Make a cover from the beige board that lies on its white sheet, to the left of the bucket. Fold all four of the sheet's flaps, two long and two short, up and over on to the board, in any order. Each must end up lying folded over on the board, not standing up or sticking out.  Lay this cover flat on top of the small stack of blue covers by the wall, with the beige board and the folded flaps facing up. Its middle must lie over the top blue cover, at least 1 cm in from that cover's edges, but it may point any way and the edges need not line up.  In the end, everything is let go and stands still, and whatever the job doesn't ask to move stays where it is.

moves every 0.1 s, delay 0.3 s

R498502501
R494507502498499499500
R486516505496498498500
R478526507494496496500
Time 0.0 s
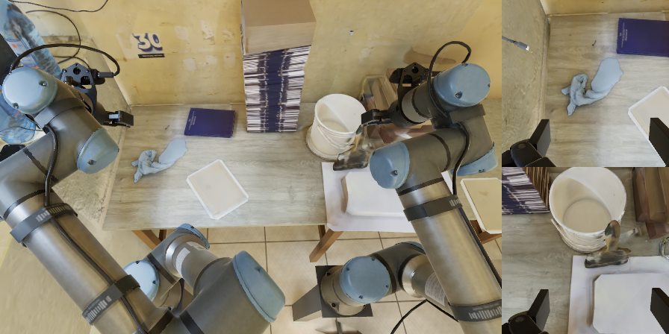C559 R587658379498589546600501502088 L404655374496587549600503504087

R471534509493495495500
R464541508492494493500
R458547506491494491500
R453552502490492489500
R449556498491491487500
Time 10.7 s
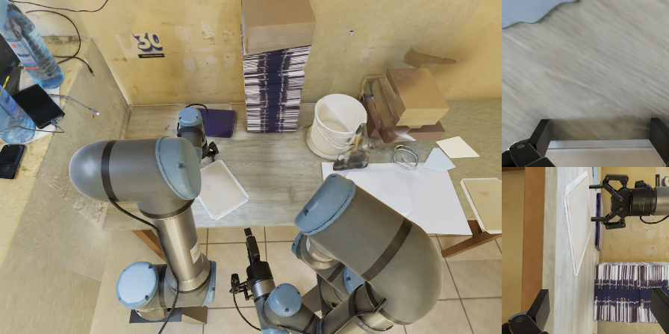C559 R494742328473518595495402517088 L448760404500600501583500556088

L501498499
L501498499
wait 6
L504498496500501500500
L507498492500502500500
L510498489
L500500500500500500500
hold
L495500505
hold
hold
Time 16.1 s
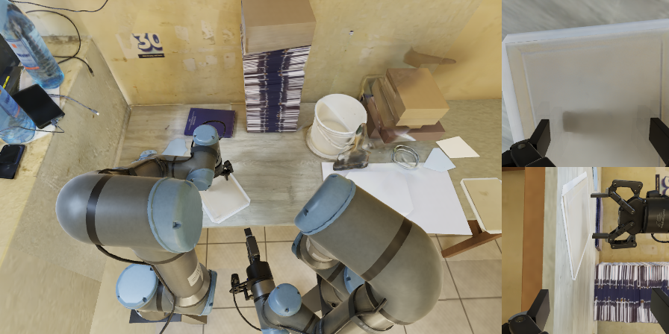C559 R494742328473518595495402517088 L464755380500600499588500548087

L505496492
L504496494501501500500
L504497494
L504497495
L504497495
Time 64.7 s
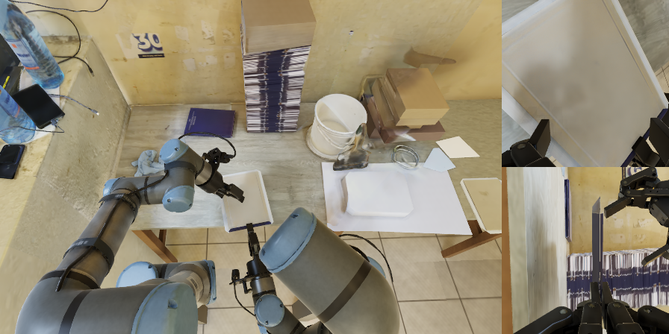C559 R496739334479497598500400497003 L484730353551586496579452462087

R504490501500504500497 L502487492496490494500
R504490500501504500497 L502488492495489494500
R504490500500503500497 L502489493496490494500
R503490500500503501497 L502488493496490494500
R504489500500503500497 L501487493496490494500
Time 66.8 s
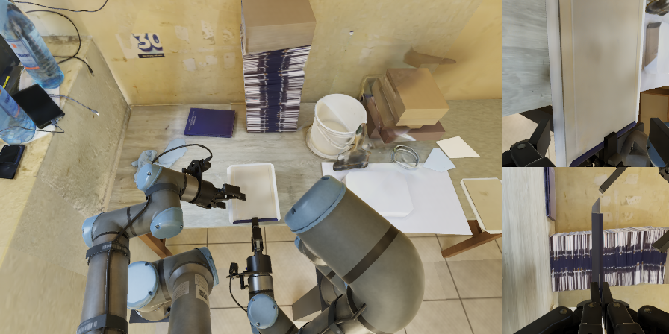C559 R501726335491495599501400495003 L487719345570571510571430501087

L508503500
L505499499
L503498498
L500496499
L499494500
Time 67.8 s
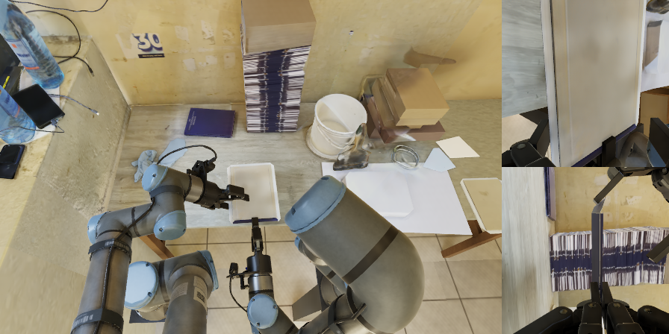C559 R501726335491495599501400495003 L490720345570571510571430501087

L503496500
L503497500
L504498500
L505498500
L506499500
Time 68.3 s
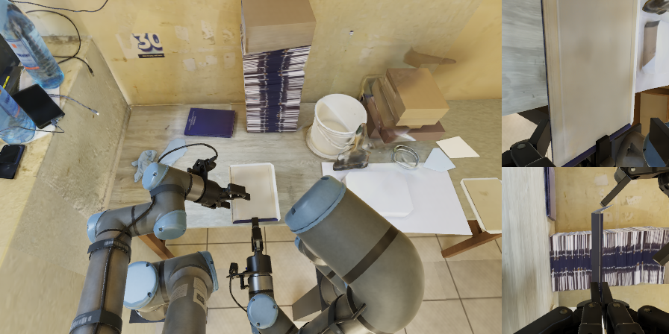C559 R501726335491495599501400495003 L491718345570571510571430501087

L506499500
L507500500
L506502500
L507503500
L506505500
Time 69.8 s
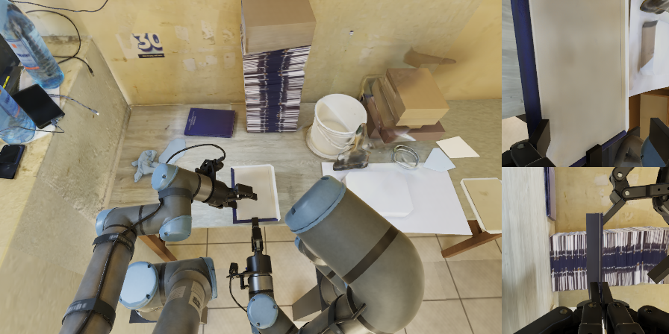C559 R501726335491495599501400495003 L497719346570571510571430501087

L499491499
L500496499
hold
hold
hold
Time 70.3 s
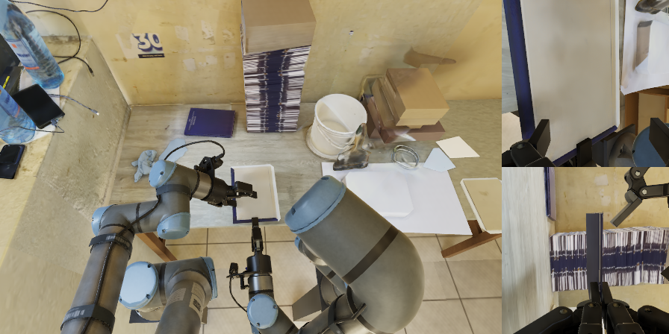C559 R501726335491495599501400495003 L496715345570571510571430501087

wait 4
L499499502499500501500
L497496506496500503500
L496492513492501506500
L494491519487502509500
L494491526484503512500
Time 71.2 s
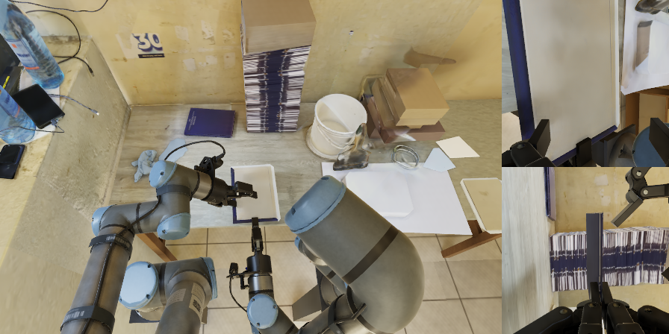C559 R501726335491495599501400495003 L496715345569572510572431501087

L494493533482504514500
L495497539481504517500
L497502543481505519500
L500508545481506521500
L504514546483507521500
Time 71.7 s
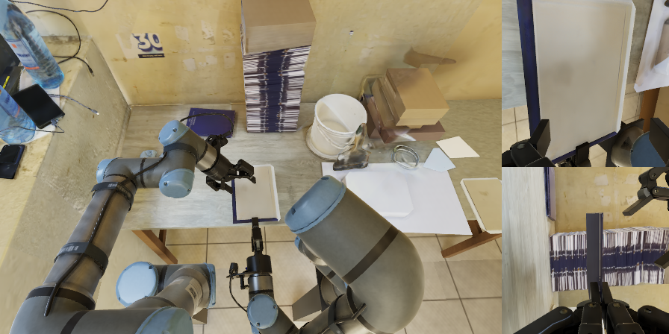C559 R501726335491495599501400495003 L493710356556582490583445512087

L507520545485507522500
L509524541487507521500
L510525535489506519500
L510524529492505516500
L508520521494504512500
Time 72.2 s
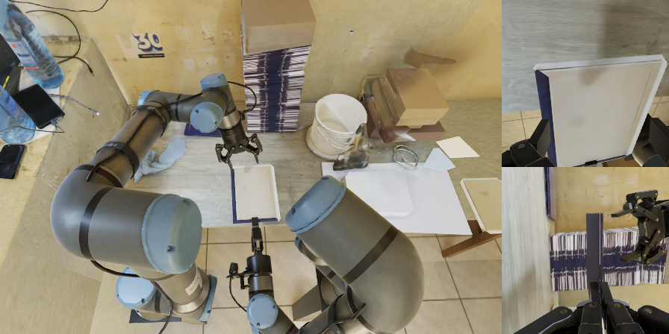C559 R501726335491495599501400495003 L494715377525589463597479513087

L506515513496503507500
L502508505498502503500
L501504501
L500502500
L500502500
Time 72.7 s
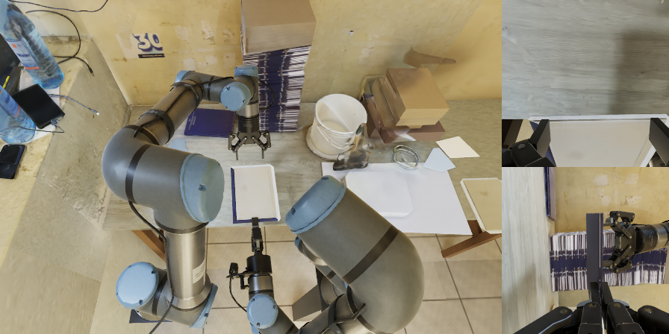C559 R501726335491495599501400495003 L497723388504588452600500508087

L500502501
hold
hold
hold
hold
L500506501
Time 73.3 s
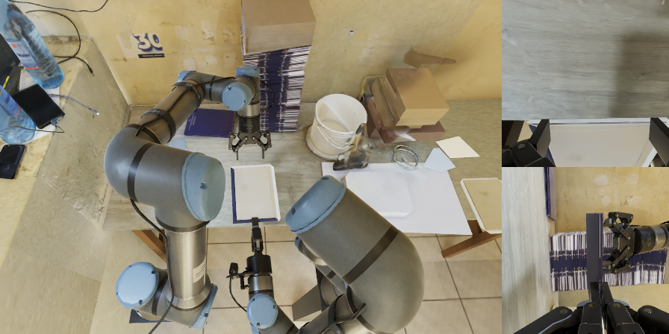C559 R501726335491495599501400495003 L497723388503588452600500507087

L500511502
L500516502
L500516500
L499516499
L499515499
L500513497
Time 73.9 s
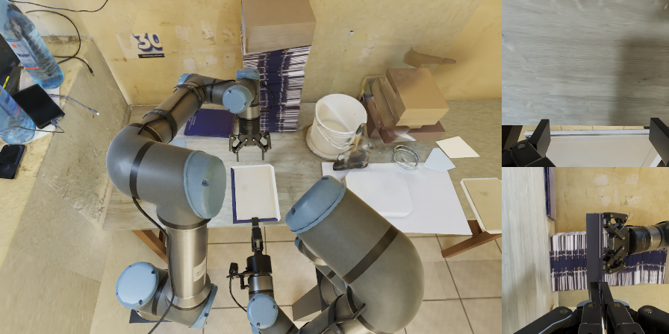C559 R501726335491495599501400495003 L498727388503588452600500507087

L500511494
L500507492
L501504491
L501498495
L501495498
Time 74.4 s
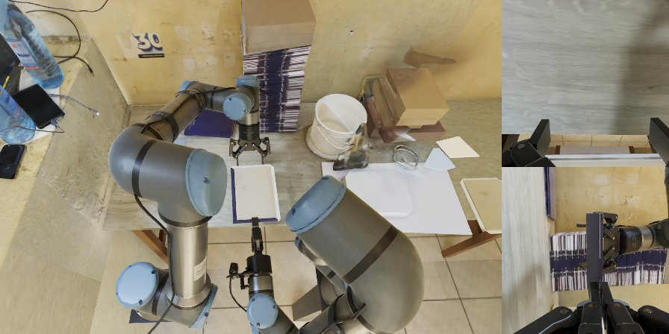C559 R501726335491495599501400495003 L497733387503587452600500507087

L501492500
L501491501
L501490501
L500491502
L500491502
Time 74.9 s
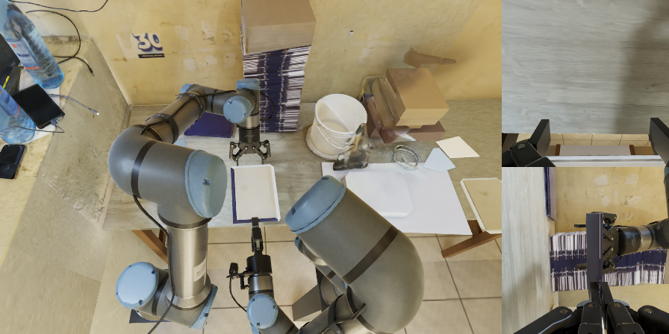C559 R501726335491495599501400495003 L497734385503587451600501507087

L500491502
L500491501
L500491501
L500492500
L500492499
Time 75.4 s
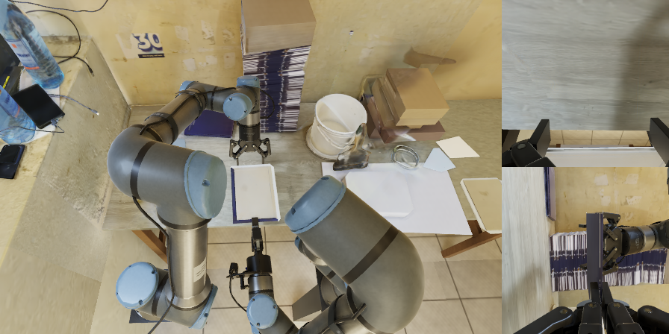C559 R501726335491495599501400495003 L498731386503587451600501507087

L500494498
L500495497
L501496496
L501496495
L501495495
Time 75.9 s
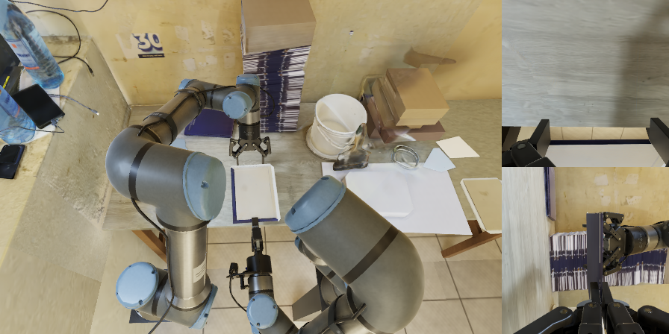C559 R501726335491495599501400495003 L497730385503587451600501507087

L501495494
L501495493
L501495492
L501495493
L501495492
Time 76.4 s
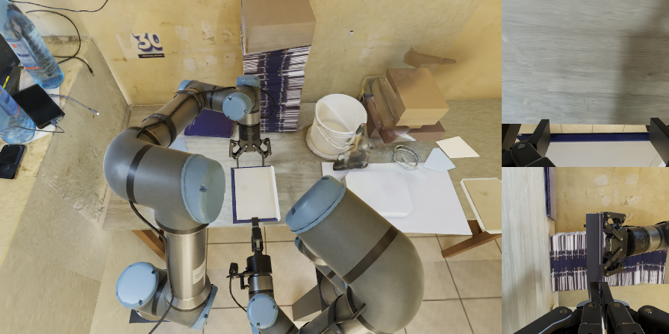C559 R501726335491495599501400495004 L498729383503587451600500507087

L501497493
L500498493
L500500496
L500501497
hold
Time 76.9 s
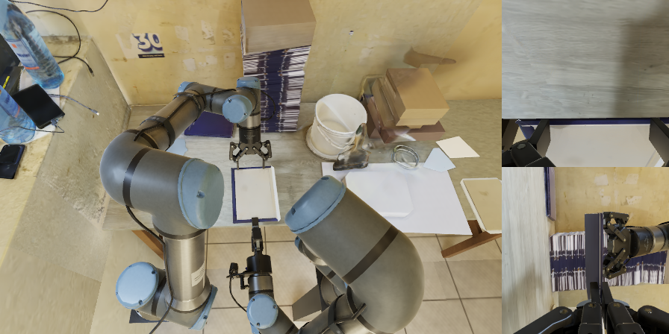C559 R501726335491495599501400495004 L498728380503587451600501507087

hold
L501495499
L501492499
L501488499
L500485501
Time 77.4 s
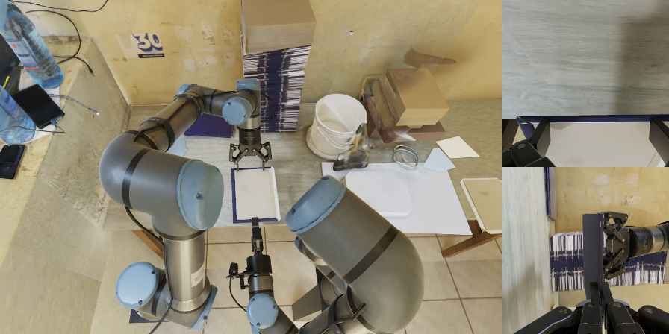C559 R501726335491495599501400495004 L498729379503587451600500507087

L500484501
L500484500
L500484500
L501483500
L501483501
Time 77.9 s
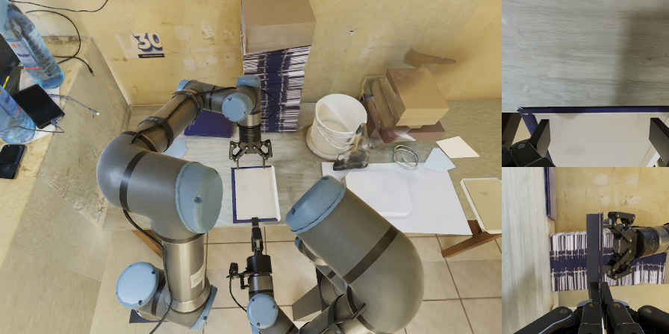C559 R501726335491495599501400495003 L498725379503587451600501507087

L501483500
L500484500
L500484500
L500484500
L500483500
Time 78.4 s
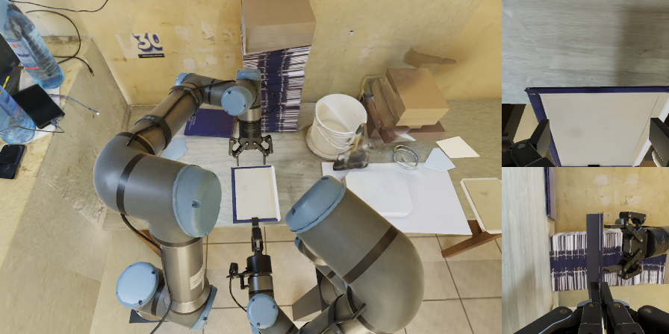C559 R501726335491495599501400495003 L498718379503587451600501507087

L500488500
L500493501
L500498500
L500498500
L500498500
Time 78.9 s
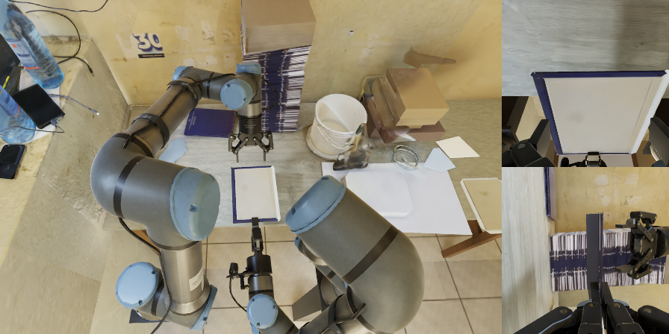C559 R501726335491495599501400495003 L498713379503587451600501507087

L500498500
L500498500
hold
hold
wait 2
L502501497500500502500
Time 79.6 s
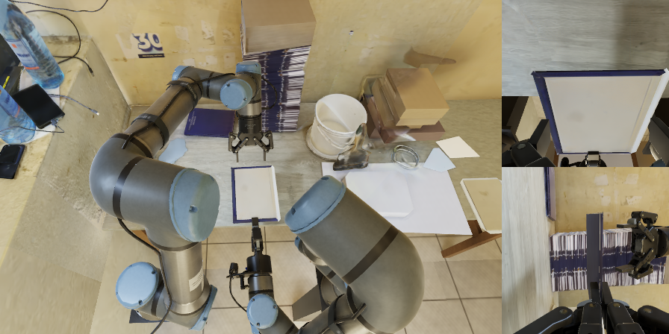C559 R501726335491495599501400495003 L498712379503588452600500507087

L505504488500502508500
L510508475501503515500
L514512464504505522500
L516515458507506527500
L516515455511508530500
L516512457515508529500
L516509460519509526500
